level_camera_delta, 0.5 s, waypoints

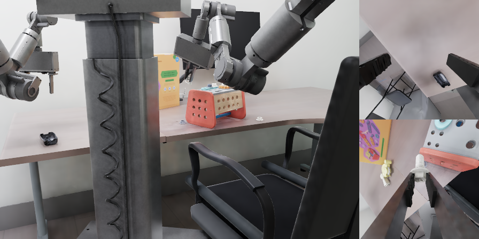R 38 148 1328, -19 89 40, 84 36 -40, 18. L -607 199 1342, -3 100 -2, 99 2 -13, 96. Camera 369, 0 24 97, 100 1 0

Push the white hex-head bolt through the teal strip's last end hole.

R542470563447568545482
